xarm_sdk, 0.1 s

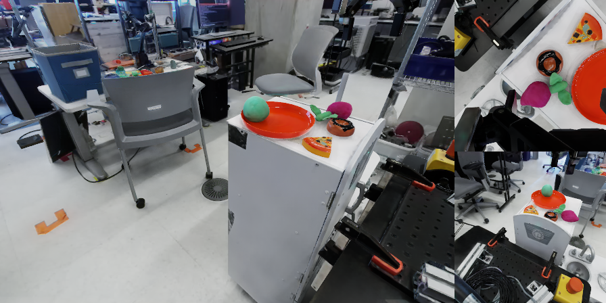R 471 -39 200, -10 -1 -100, 62 78 -7, 88. Camera 300 470 265, 62 -54 -57, -66 -75 0
arm.set_servo_cartesian([471.1, -39.3, 200.0, -176.0, -4.0, 141.1])
arm.set_gripper_position(850)

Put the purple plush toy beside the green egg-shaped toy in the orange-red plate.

arm.set_servo_cartesian([504.3, -82.8, 127.5, -178.5, -0.9, 117.8])
